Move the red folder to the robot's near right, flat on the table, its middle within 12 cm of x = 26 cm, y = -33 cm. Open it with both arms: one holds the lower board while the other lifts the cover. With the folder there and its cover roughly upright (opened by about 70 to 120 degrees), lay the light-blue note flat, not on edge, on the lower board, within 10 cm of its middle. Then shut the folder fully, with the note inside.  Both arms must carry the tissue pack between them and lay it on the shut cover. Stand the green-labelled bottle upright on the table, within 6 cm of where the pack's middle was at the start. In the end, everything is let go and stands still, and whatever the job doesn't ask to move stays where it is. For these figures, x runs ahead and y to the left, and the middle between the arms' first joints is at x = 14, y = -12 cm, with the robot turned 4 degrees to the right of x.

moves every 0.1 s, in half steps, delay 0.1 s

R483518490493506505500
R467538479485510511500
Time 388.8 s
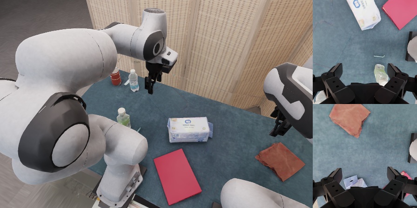C551 R610646341500600500459500409085e560562234 L499648395500600496458496409085e447561291

R433574459473520522488
R404606443461530532488
R386626435453534537482
R380634431447536540491
R379634429445536540483
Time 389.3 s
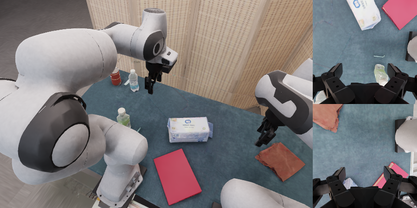C551 R598660333484598485448479417069e562560239 L499648395500600496458496409085e447561291

R379632429445538540491
R382628430445538540484
R383628432445538540492
R384630436445538539485
R384636436445536539492
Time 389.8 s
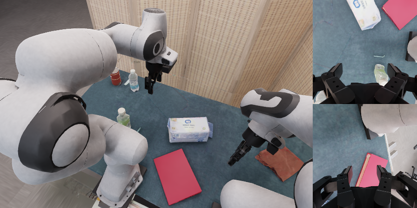C551 R576683320454581464442442442046e570555258 L499648395500600496458496409085e447561291

R389638438446536538486
R395642440446534538492
R426634458457526531491
R454626474465518526500
R478592494477510518500
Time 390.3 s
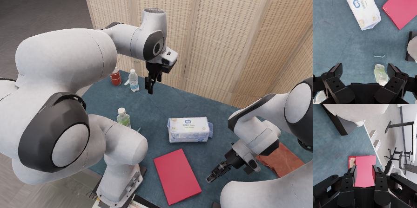C551 R557704308430557457448418475029e583557290 L499648395500600496458496409085e447561291

R489560511488506512500
R496534517494504507500
R498518516
R499510513
R498506510
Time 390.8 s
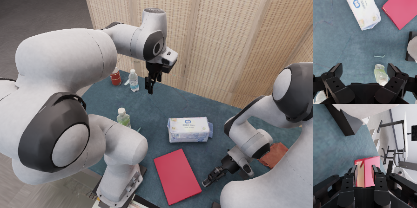C551 R555713307426550455452414483028e589565308 L499648395500600496458496409085e447561291

R496506506
R496506502
R497504499
hold
hold
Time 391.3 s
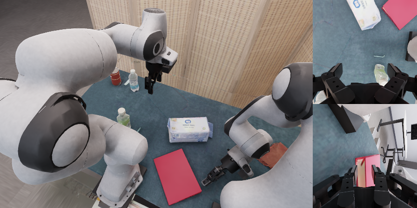C551 R555713308425550456452414484028e590566309 L499648395500600496458496409085e447561291

hold
hold
hold
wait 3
R489506494
R475512487
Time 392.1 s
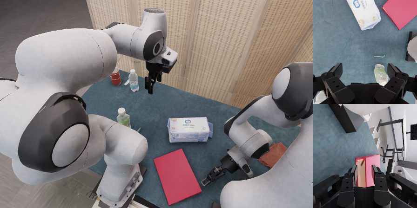C551 R555714308425549456453413484028e590566310 L499648395500600496458496409085e447561291

R451512477
R432512463
R446510464
R468508470
R491506480
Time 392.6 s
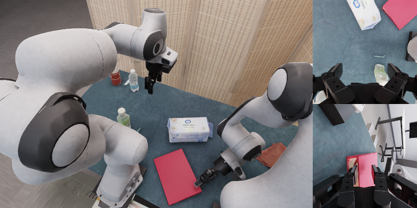C551 R546715306424548457454413484028e588567311 L499648395500600496458496409085e447561291

R501504487
R506506489501498497486
R507508491502498499486
R508508492500498500475
R510508493500498500484
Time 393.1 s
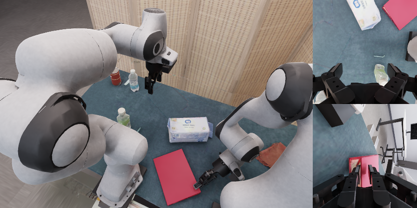C551 R546715305425549456453413483015e588567312 L499648395500600496458496409085e447561291

R506494493496500510486
R504480494492500523490
R500470494487500531490
R502468495486498534491
R506480498489496526493
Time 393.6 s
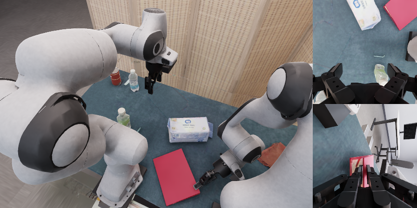C551 R544712304420541456461409486007e589568313 L499648395500600496458496409085e447561291

R510492498492496516494
R511498500495496509495
R513498499496494506495
R513496499498494505495
R513496499498494505495
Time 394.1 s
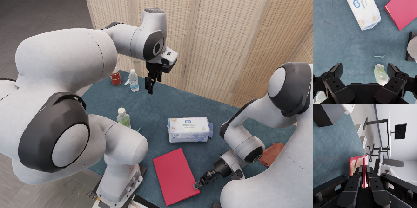C551 R544711304417534455467406489005e592571316 L499648395500600496458496409085e447561291

R513498499
R508500499
R506500500
hold
hold
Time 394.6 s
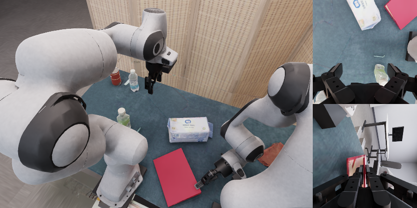C551 R545710304418532453470405489005e593572317 L499648395500600496458496409085e447561291

hold
hold
R503500503498498501496
R509500505499494503496
R521500513498484501496
R531500522498476501496
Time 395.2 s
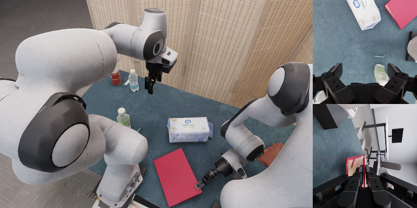C551 R546710304419531451471405488005e593572317 L499648395500600496458496409085e447561291

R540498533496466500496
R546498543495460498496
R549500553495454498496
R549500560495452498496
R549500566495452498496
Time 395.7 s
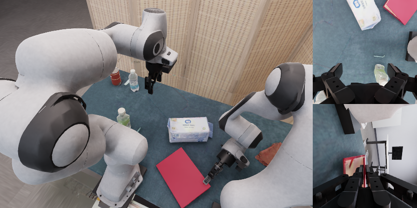C551 R555710309430532436474405482004e593574319 L499648395500600496458496409085e447561291

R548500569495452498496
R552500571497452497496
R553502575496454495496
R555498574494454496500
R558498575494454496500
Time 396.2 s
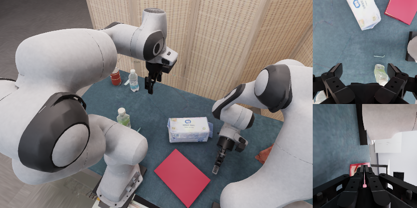C551 R569710321457533416480406473001e591579326 L499648395500600496458496409085e447561291

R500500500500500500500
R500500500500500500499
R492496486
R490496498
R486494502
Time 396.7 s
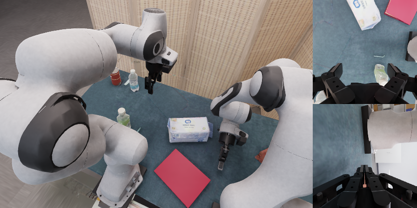C551 R576711325466533412481406472001e590583329 L499648395500600496458496409085e447561291

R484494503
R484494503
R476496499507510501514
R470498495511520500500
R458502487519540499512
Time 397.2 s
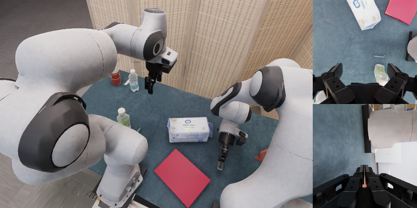C551 R574711325465533413481406472007e591582328 L499648395500600496458496409085e447561291

R451504482527556497500
R451502475530566498509
R453498472532568498509
R465494474527556497511
R474492479520542496500
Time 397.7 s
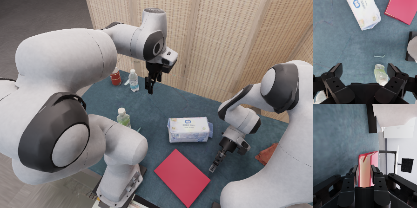C551 R565715323439544434471410466025e593576321 L499648395500600496458496409085e447561291

R483490485514526496500
R489490494507516497500
R491494499506510498500
R494496502504508498500
R494498502504506498500
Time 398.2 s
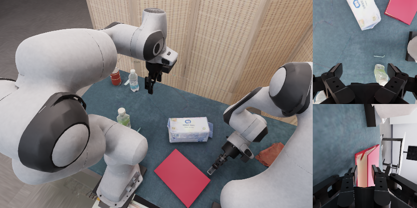C551 R563714321432549445466413465028e593570315 L499648395500600496458496409085e447561291

R496498500504506498500
R496498500
R497496499
hold
hold
